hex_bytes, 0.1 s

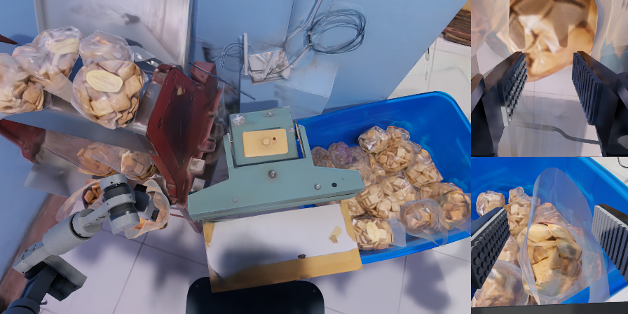R 809 1040 217, 4 49 87, 98 15 -13, 63. L -258 890 182, -12 99 4, 96 13 -25, 36. Camera 896, 0 93 36, 100 0 0

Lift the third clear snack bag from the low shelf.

80080080080080080032C7F67E27DB8117FB801F10
